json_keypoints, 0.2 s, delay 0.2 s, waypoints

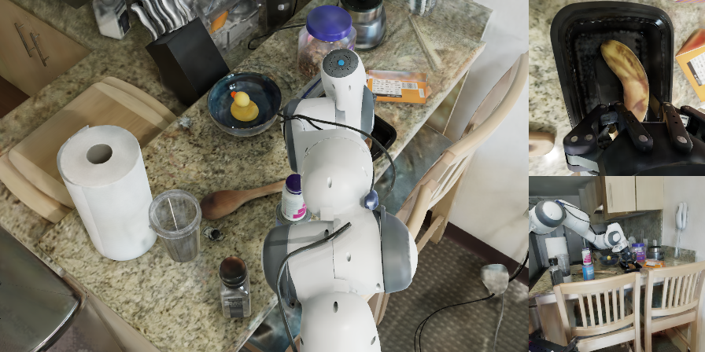R 746 -272 32, 25 -29 -92, 39 -84 37, 47. Camera -87 154 1124, 56 -13 -82, -23 -97 0
{"arm": {"points": [715.9, -237.4, 143.1, 733.3, -243.5, 19.9, 759.2, -299.7, 44.4]}}

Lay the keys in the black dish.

{"arm": {"points": [701.4, -220.6, 180.4, 717.3, -223.6, 57.0, 747.7, -277.4, 79.8]}}
